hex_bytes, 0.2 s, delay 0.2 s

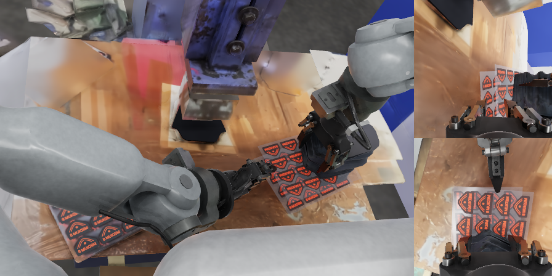R 369 652 438, 12 99 7, -50 0 87, 61. L 286 676 405, 72 46 52, 43 -88 18, 31. Camera 714, 20 81 56, 97 -24 0

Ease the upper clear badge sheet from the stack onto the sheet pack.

7FC8048018008008005487C78518908008047F0AE1
